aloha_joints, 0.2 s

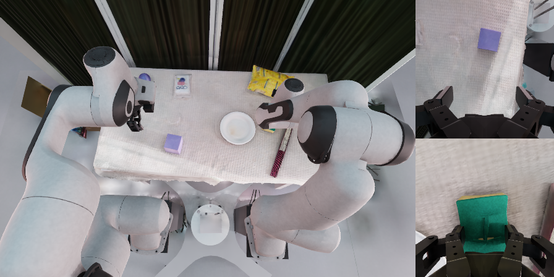R joints -18 19 11 -142 -11 161 -25, 470 -285 24, 0 0 -100, -28 -96 0, 48. L joints 1 -42 1 -153 0 112 45, 332 257 317, 2 -2 -100, -100 -3 -2, 85. Camera -1 10 1060, 33 1 -94, 5 -100 1
[0.009, -0.726, 0.020, -2.672, -0.002, 1.963, 0.779, 1.00, -0.308, 0.336, 0.199, -2.480, -0.197, 2.807, -0.437, 0.57]

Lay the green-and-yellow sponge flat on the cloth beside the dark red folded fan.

[0.009, -0.726, 0.020, -2.672, -0.002, 1.963, 0.779, 1.00, -0.308, 0.336, 0.198, -2.481, -0.197, 2.807, -0.436, 0.18]
